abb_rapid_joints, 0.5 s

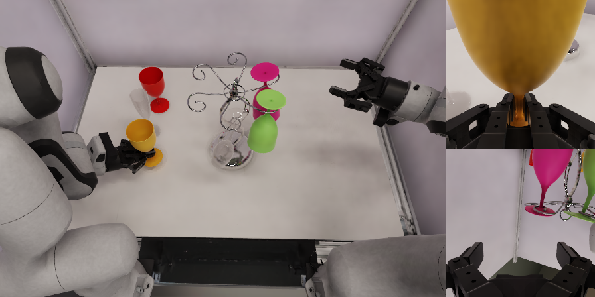R joints 7 -12 -35 -149 84 92 -9, 455 -265 366, 42 91 2, -91 42 -9, 85. L joints 13 19 10 -154 -94 113 126, 392 273 60, 45 -78 -43, -86 -50 1, 10. Camera -98 9 947, 50 2 -87, 3 -100 -1
T_ROB_R: MoveAbsJ [6.7,-11.6,-35.0,-149.2,84.1,92.4,-9.4], vmax, fine, tool0;
T_ROB_R: g_MoveTo 84.7;
T_ROB_L: MoveAbsJ [13.3,18.6,10.2,-153.9,-93.7,112.8,125.6], vmax, fine, tool0;
T_ROB_L: g_MoveTo 9.9;

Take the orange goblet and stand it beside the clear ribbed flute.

T_ROB_R: MoveAbsJ [6.3,-12.7,-34.7,-149.8,83.9,92.8,-9.1], vmax, fine, tool0;
T_ROB_R: g_MoveTo 85.0;
T_ROB_L: MoveAbsJ [12.9,20.4,9.8,-152.5,-95.1,112.1,126.3], vmax, fine, tool0;
T_ROB_L: g_MoveTo 0.0;
